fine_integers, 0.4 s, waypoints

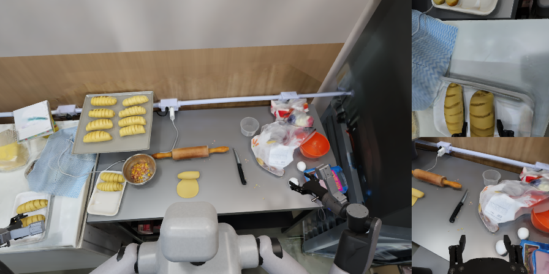R 259 -421 228, 75 33 -57, 41 -91 1, 70. L 182 732 92, 50 10 -86, -84 -17 -51, 55. Camera -97 -18 1144, 54 -3 -84, -6 -100 0
25946,-42141,22759,-25766,-5502,-13412,7040,18176,73224,9166,-20792,17049,-4702,5517

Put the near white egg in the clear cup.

25946,-42141,22759,-25766,-5502,-13412,7040,15150,72699,14315,-19948,16362,-5602,5498
